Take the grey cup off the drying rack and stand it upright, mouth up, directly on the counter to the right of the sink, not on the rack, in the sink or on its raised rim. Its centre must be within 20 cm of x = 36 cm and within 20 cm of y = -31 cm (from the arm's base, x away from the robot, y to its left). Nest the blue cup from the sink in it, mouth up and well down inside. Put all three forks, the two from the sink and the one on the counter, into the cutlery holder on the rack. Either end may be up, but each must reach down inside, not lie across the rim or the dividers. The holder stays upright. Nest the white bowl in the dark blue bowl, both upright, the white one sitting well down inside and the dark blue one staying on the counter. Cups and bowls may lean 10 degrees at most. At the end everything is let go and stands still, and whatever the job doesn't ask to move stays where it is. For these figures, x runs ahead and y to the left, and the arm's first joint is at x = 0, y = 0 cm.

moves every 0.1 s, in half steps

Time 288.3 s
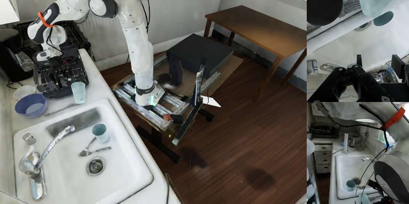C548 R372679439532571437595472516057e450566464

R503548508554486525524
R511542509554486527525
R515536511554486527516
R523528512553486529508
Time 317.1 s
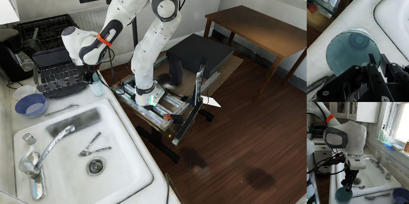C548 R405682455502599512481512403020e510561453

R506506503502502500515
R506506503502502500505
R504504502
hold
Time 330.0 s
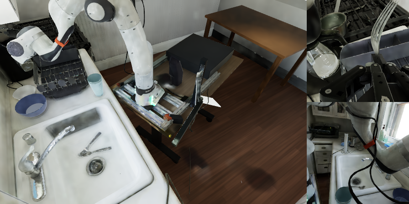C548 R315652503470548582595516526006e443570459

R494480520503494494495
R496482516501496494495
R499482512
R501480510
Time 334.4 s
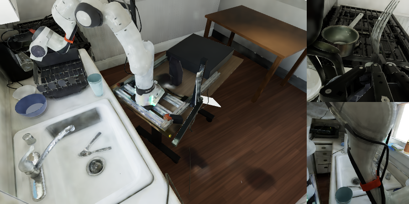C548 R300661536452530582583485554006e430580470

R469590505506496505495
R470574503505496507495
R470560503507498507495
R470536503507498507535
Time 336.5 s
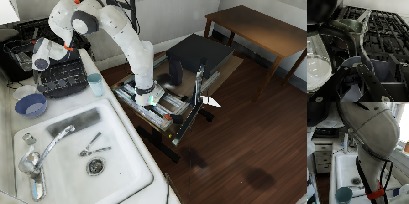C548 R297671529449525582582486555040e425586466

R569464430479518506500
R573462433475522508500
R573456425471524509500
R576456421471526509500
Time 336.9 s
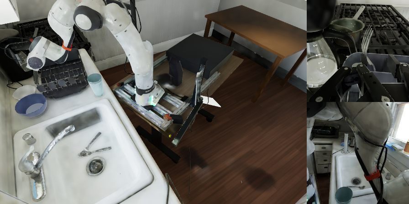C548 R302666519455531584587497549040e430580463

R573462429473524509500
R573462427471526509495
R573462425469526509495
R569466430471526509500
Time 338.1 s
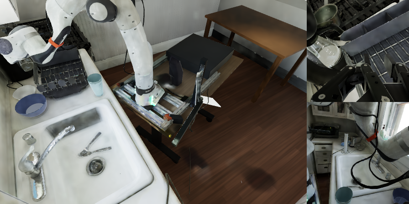C548 R319652488477559577595532505030e444569456

R520504421460538518500
R509514425462540519500
R501522428462540519500
R489534431462540519500
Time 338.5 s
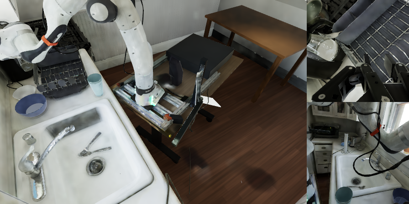C548 R320652479482569570590540483030e444569455

R480544432462540519500
R474552435462540517500
R468558437462540517500
R460562438462540519500
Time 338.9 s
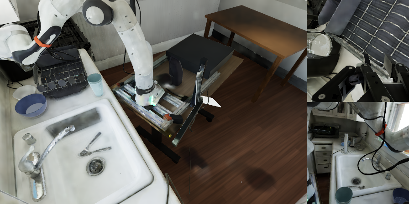C548 R318658471487578561579545459030e439572455

R454566439462540519500
R448570439462538520500
R443572440460538520500
R441572442460538522500
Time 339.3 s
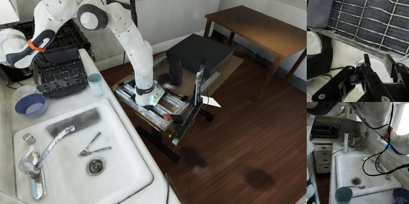C548 R311669463489587548562544435030e432578454

R441572446460538522500
R440570450460538522500
R440568450460538522500
R440568450460538522500
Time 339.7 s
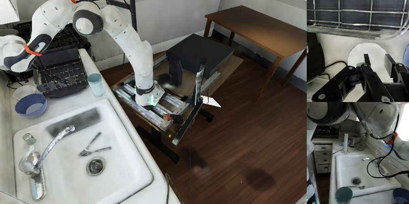C548 R305678457487592537545538419030e426584455

R441566448460538522500
R441566448460538522500
R441566448460538522500
R455546462470526517500
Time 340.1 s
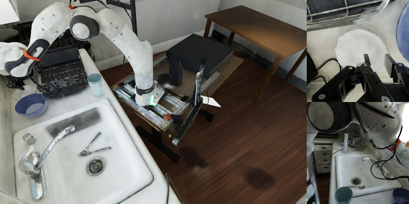C548 R297690450482596522522526406030e421590455

R457540466472524515500
R461534466474524516500
R461532466475524514500
R470522475479516510500
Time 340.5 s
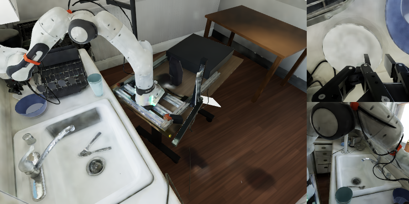C548 R292696446477596515509518402030e418594456

R474520479481514508500
R474516481483512508500
R476514482483512508500
R478514482485510509500
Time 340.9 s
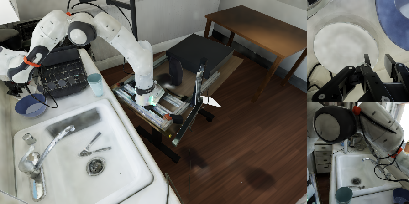C548 R290699444475596511502512401030e417596456

R479512484485510509500
R479512486487510507500
R481510486487510507500
R481508486487508507500
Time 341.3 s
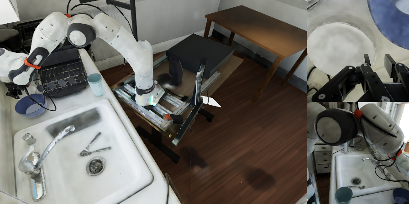C548 R288701443472596509497508400030e416598456

R485504489489504505500
R489500491492502503500
R491498493494502503500
R491496493494502501500
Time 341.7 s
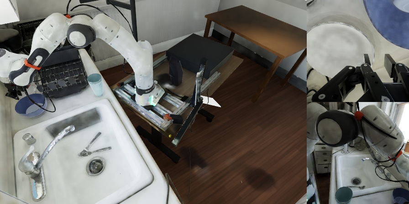C548 R287702442472596508495507400030e415598456

R493496493494500501500
R493496493494500501500
R494496495
R494498497
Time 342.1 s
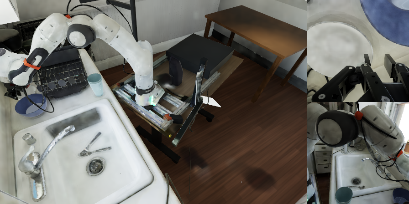C548 R287702441471596506493504400030e415599456

hold
hold
hold
hold
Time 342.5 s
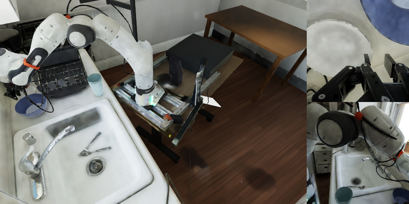C548 R286702441471596505494504400030e415599456

hold
hold
hold
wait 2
R496526504502496498500
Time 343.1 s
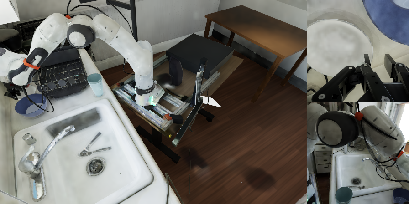C548 R286702442471596505495504400030e415599456

R489554509503492494500
R487560511503492494500
R487556511503494494500
R487538507
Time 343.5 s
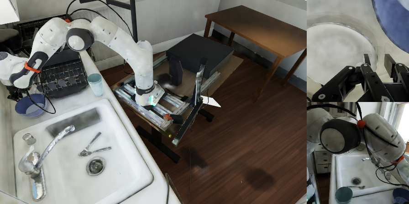C548 R285710443473596505499505400030e412604456

R490520503
R494506501
R496502500
R500500500
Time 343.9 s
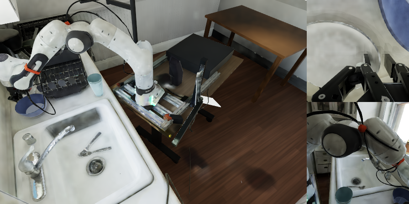C548 R284712443473596505499505400030e411606456

hold
R504500500502500496470
R504500500502500496470
R504500500502500496473
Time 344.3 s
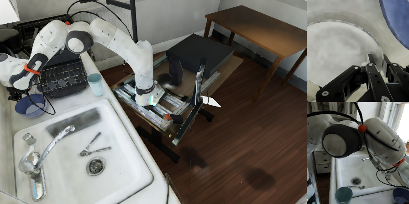C548 R284711443473596505499505400016e411607456

R504500500502500498483
R506508499502500498485
R506510499502500498486
R506510499500500498486
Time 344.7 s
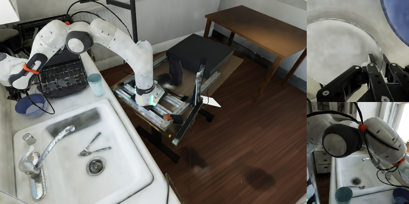C548 R284710443473596506500506400015e411607456

R506510499
R506508499
R506508499
R506508499
R504486498
R502466496
R503442492500498500490
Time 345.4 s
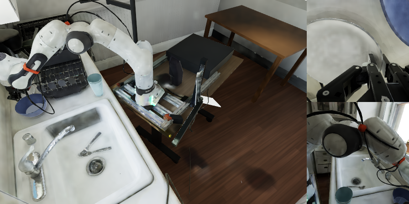C548 R283710443474596506500507400014e412606456

R505420488502496502490
R519398474507486513487
R534384463512474521490
R552376457519466528493
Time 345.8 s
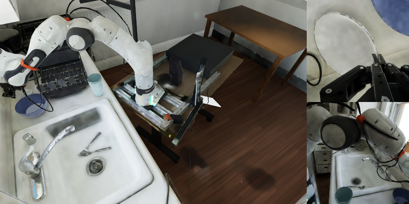C548 R282700440469595506505508400004e414602454

R568370456523462532500
R582376458525460533500
R592382459525460535500
R602404459520470522497
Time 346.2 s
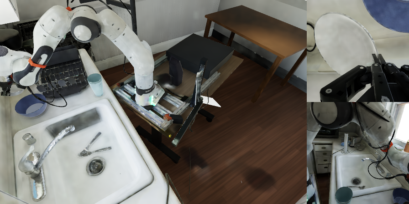C548 R289684430452587510524523406004e425586449

R609426456513480511497
R594446465508490503497
R590466462502498496497
R590484464503506488497
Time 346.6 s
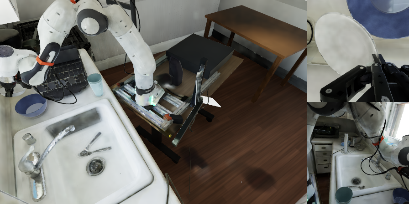C548 R300679423452587510530527409004e433578447

R590494462502510482497
R569490470501510488497
R563490472499510490497
R556490477499510492497
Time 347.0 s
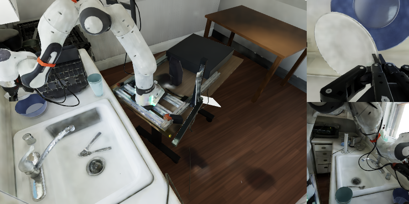C548 R309682418460590514529527408004e436576445

R554492479499510492497
R550490481497508492497
R546486482497508494497
R540484486496506496497
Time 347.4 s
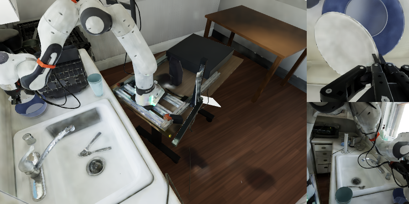C548 R313684415465592515528526408004e437576444

R537482489498506498497
R535482489498506498497
R535482489498506498497
R533482489498506498497
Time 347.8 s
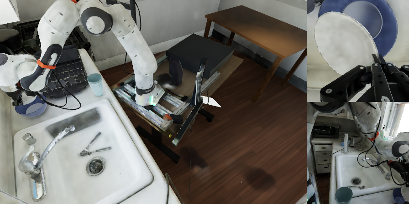C548 R316685413468593516528525407004e437576443

R529480491498506498497
R525478494
R518476498
R516474500
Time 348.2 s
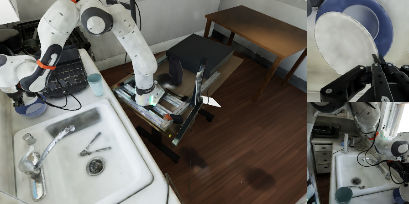C548 R318685412469594516527525407004e438576443

R514474499496504504497
R514476499
R514484501
R510492503
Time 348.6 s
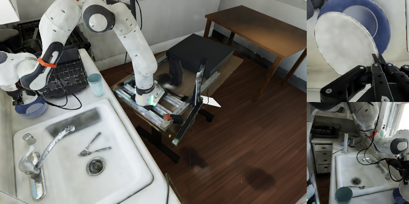C548 R319682412468594516525524406004e440574443

R504500504
R498504504
R494506501
R492504499
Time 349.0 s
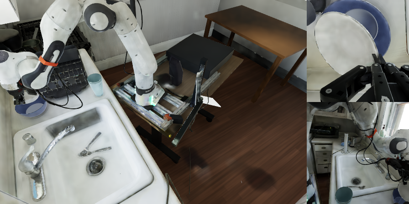C548 R321682413469594516525524406004e441573444

R490504495
R490502495
R492504495
R492504497
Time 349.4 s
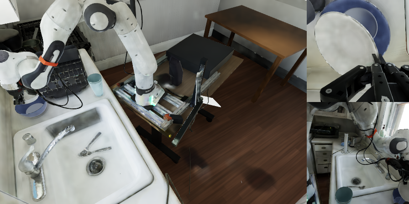C548 R320682412468594515525524406004e441573444

R494504499
R494504499
R494502499
R494500499
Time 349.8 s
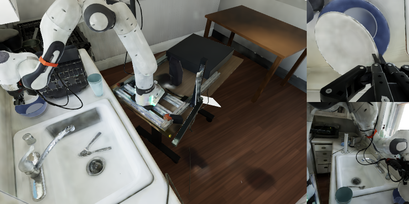C548 R320683412468594515525523406004e441573444

R494498499
R494498501
R494498501
R496498502
hold
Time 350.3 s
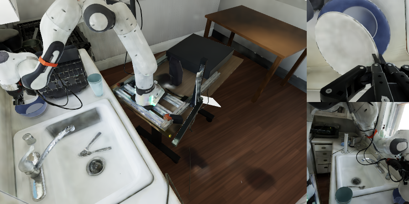C548 R319682412468594515525523406004e440574444

hold
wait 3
R502530502
R502560502502498500497
R502576504
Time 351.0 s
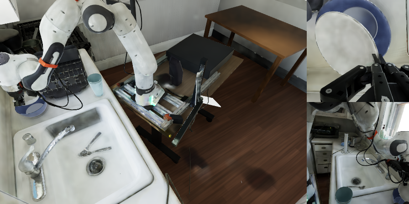C548 R319684412468594515526524406004e439574444

R502590502
R504592502502498502497
R506572499
R506552497
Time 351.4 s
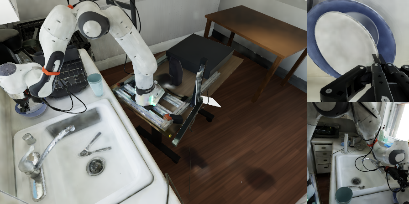C548 R319699413469594515528525407004e433579442

R507530495
R506514497
R506504497500504504514
R506500497500504504514
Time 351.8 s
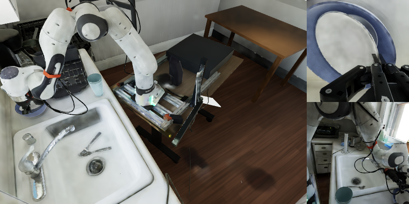C548 R319702413469594515529525407010e432581441

R506498497500504504512
R506498497
R506498497
R508500499
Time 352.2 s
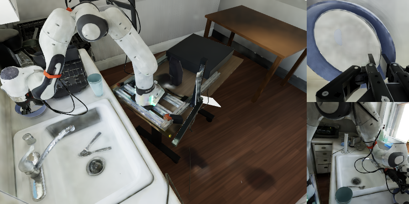C548 R318702413468593516527525407017e432581440

R508500499
R510500501
R508500501
R508498503
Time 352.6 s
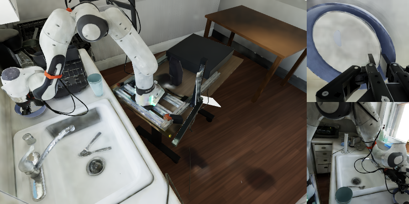C548 R319702412467593516527525407017e432581440

R506498503
R506496503
R521454494
R538414485
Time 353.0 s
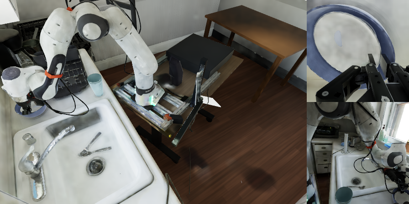C548 R320701412467593515527525407017e434579440

R559404475500494498505
R581410470500490496505
R594430467500486496500
R602454465501484494505
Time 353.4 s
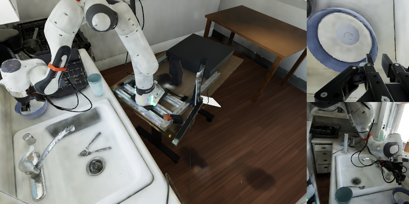C548 R328688407465593513530525408022e444572442

R604468468501482494505
R602474467503478494500
R575478477502482496500
R572484479502480496505
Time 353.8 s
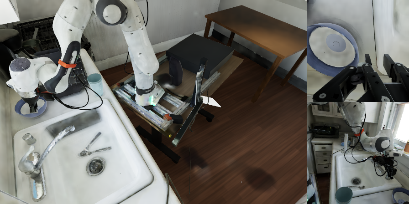C548 R342685402466593511537524410027e453566444

R574490479500478498505
R577496477500476498500
R584508478500478496500
R588516480503478494500
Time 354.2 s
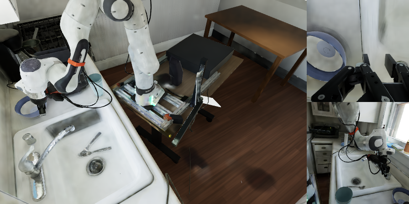C548 R354686398467594509544524414032e459563446

R580518483503480494500
R578528487505480492500
R573536491505482492500
R571542493505482490500
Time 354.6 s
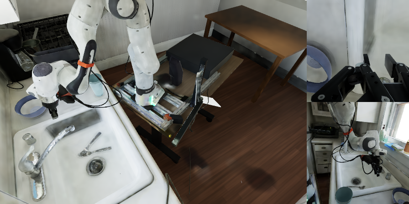C548 R367692397470595508551523417032e463562447

R567550494505484490500
R565554496503484490500
R560558498503484492500
R541544496503488494500
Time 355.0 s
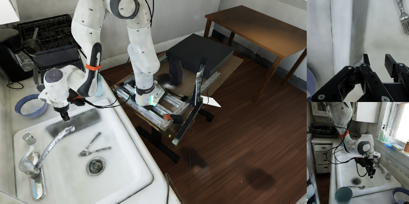C548 R377700397474596509557522421032e463562446

R537550493503488494500
R537556489503488492500
R544570486503488492500
R530558485501492492500
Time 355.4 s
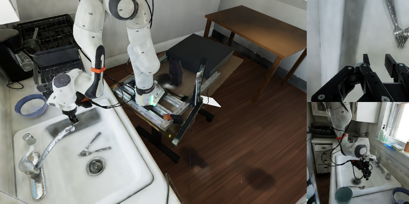C548 R385707399477597509563522425032e462563445

R528564483501492492500
R524570480501492492500
R528580479499490490500
R525594474497488488500
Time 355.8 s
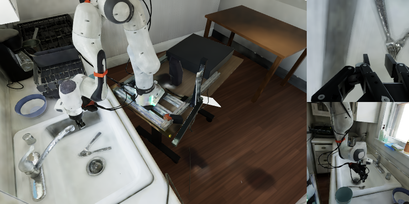C548 R393718398482598509567519429032e457565441

R519600474497488486500
R509602473497488486500
R496582474497490490500
R485572470499490492500
